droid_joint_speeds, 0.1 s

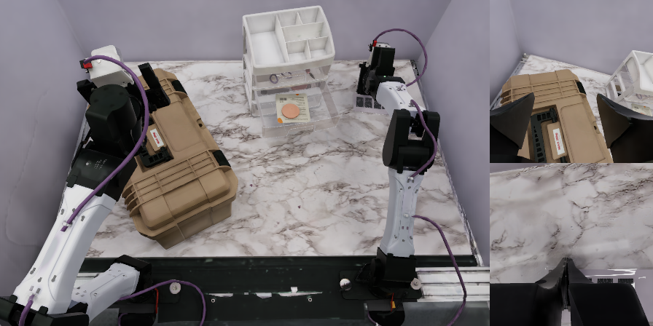R joints -5 143 116 -13 2 1, 638 -370 27, 75 -11 -65, -14 -99 1, 0. L joints -19 59 68 -15 -28 -14, 343 264 384, 98 16 -8, 17 -97 19, 87. Camera -165 41 952, 49 -1 -87, -2 -100 0

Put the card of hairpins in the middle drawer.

[0.01, 0.03, -0.02, 0.05, 0.00, 0.00, 1.00, 0.00, 0.00, 0.00, 0.00, 0.00, 0.00, 0.00]
